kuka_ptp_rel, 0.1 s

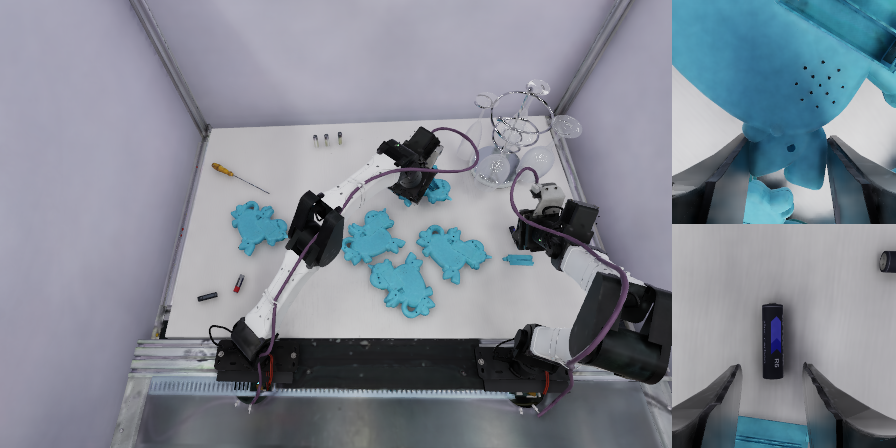R joints -19 75 29 2 -19 -18, 313 -357 52, 73 11 -67, 14 -99 -1, 35. L joints -43 144 136 -55 -4 -7, 423 -69 63, 37 -25 -89, -56 -83 0, 43. Camera -152 50 934, 48 8 -87, 4 -100 -6

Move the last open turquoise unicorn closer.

R: GRIP(35.7)
L: PTP_REL {A1 -0.06, A2 0.27, A3 -2.07, A4 1.94, A5 -0.32, A6 -0.04}
L: GRIP(0.0)
